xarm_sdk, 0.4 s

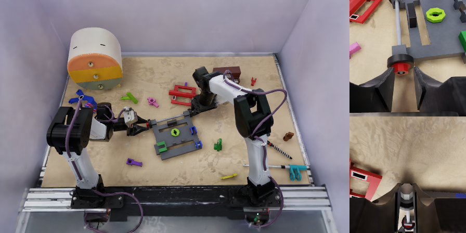R 389 -91 24, 6 4 -100, -96 -29 -7, 18. L 315 137 34, 23 -95 -22, -97 -22 -8, 30. Camera -162 13 966, 49 -1 -87, -1 -100 0
right.set_servo_cartesian([388.8, -91.1, 23.6, -176.0, 1.4, -73.1])
right.set_gripper_position(171)
left.set_servo_cartesian([315.2, 137.1, 34.4, -159.2, -76.3, -97.5])
left.set_gripper_position(283)

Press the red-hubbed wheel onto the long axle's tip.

right.set_servo_cartesian([389.2, -91.0, 25.0, -175.9, 1.4, -73.1])
right.set_gripper_position(273)
left.set_servo_cartesian([319.7, 139.3, 31.5, -158.8, -75.1, -96.5])
left.set_gripper_position(276)
